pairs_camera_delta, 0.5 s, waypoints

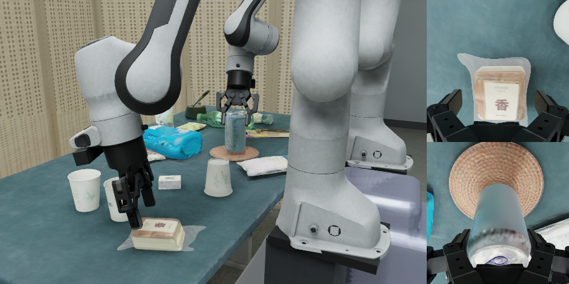R 70 -65 1263, -9 99 -12, 98 6 -20, 63. L -135 139 775, 21 94 27, 12 -30 95, 85. Camera 428, 0 -95 -30

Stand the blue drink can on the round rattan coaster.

R: position x=-1 y=+10 z=+11 rotation rx=+0.2 ry=-0.9 rz=+0.1 grip=+22 | L: position x=+8 y=+35 z=+12 rotation rx=-0.1 ry=-0.6 rz=+0.1 grip=-1
